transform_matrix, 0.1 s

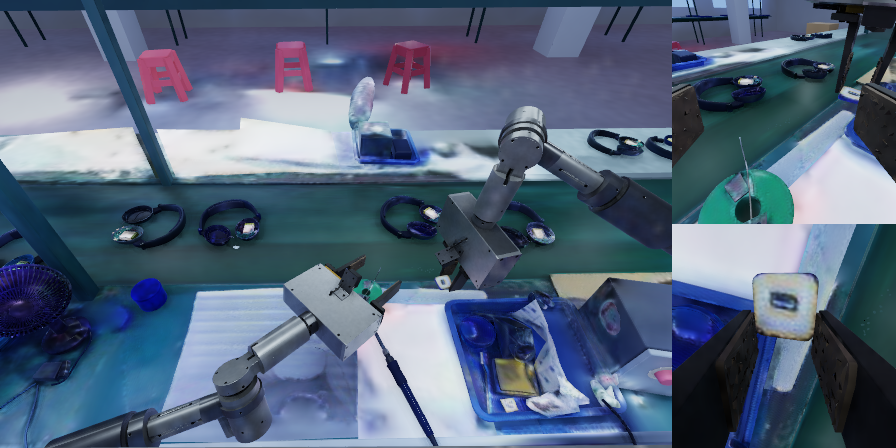R 477 -230 110, 5 5 -100, 96 26 6, 27. L 458 -76 144, 68 -72 -15, -73 -69 1, 78. Base. Camera 81 0 623, 74 0 -68, 0 -100 0
right matrix: -0.263 0.963 0.053 0.477 0.964 0.260 0.053 -0.230 0.037 0.065 -0.997 0.110; gripper: 0.027
left matrix: 0.104 -0.728 0.678 0.458 -0.103 -0.686 -0.720 -0.076 0.989 0.005 -0.146 0.144; gripper: 0.078
base: 0.000 0.000 0.000

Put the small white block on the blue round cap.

right matrix: -0.394 0.918 0.041 0.498 0.918 0.390 0.073 -0.198 0.051 0.066 -0.997 0.123; gripper: 0.026
base: 0.000 0.000 0.001
